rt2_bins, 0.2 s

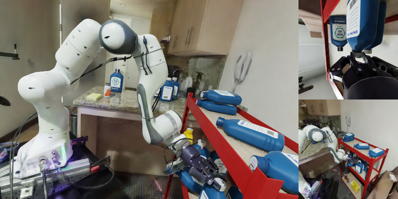R 328 -618 -48, -17 -97 -19, 99 -17 0, 40. Camera -196 -661 342, 75 61 -27, 66 -74 15

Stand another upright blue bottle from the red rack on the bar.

0 126 130 143 128 128 128 255
